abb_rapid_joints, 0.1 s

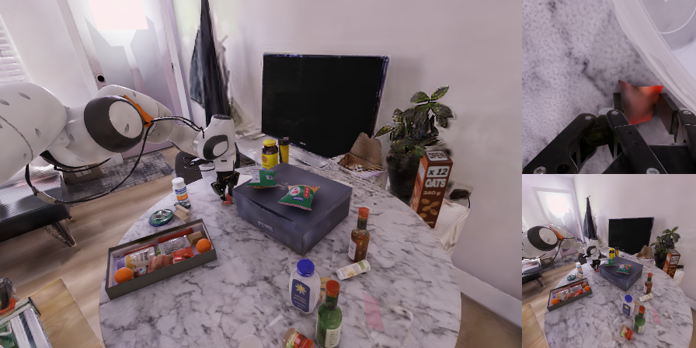R joints 30 75 -19 -52 31 127 96, 725 290 13, 0 12 -99, 100 0 0, 39. Camera 150 -427 588, 66 59 -47, 64 -76 -6
MoveAbsJ [30.5,75.4,-19.4,-52.2,31.3,126.8,96.4], vmax, fine, tool0;
g_MoveTo 38.7;

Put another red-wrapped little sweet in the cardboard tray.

MoveAbsJ [31.6,70.6,-19.9,-57.3,31.2,126.6,95.8], vmax, fine, tool0;
g_MoveTo 0.4;
